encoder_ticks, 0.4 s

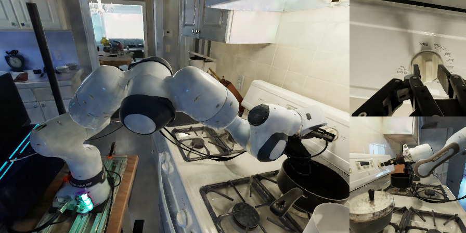R joints -29 47 31 -89 -35 199 0, 884 12 190, 91 22 -34, -29 95 -15, 31. Camera 322 -502 532, 2 88 -47, 100 -2 1
1720,2577,2402,1036,1647,4307,2047,31

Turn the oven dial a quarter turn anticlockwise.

1735,2580,2387,1044,1655,4313,2025,32
